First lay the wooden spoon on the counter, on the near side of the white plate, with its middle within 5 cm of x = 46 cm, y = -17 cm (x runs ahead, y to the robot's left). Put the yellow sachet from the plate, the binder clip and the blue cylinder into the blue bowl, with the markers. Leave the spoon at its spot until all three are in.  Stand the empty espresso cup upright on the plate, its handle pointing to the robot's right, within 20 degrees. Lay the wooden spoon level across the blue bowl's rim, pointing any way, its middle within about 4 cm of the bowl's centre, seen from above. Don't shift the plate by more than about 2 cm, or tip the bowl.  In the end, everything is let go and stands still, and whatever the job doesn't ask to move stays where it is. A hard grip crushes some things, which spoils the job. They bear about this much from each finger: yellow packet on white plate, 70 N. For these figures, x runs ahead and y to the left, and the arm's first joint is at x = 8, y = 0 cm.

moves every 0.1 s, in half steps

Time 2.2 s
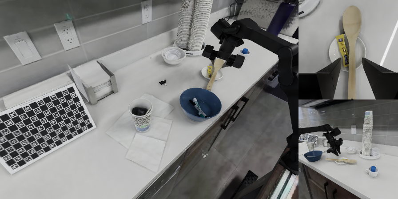C546 R595621427516590540589504455042

R509538519495500497500
R509550522493500496500
R506550517493500496500
R502540510493500497500
R501528504495498497500
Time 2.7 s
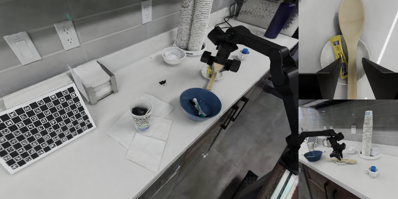C546 R597631430519592535589499455042

R500526502
R500514502498500499460
R500506500498500500460
R500498500500500500474
R500500500500500500486
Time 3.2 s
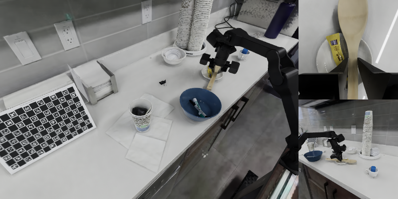C546 R597634430520592534589498455015

R498498500500500500486
R500500500500500500486
hold
hold
hold
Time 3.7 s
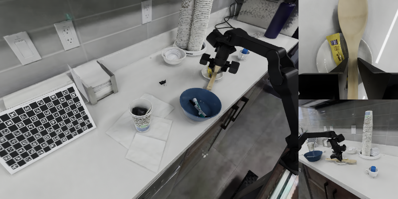C546 R597634430520592534589497455015

R500488498
R503478495502500501490
R515466486505502503490
R527462477505504503490
R551482457500510500490
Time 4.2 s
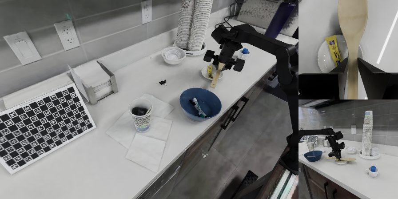C546 R601628427519591536589500454015

R570502440498514499490
R573514437495514497490
R569512443496514499490
R548508460498510499490
R531506474498508499490
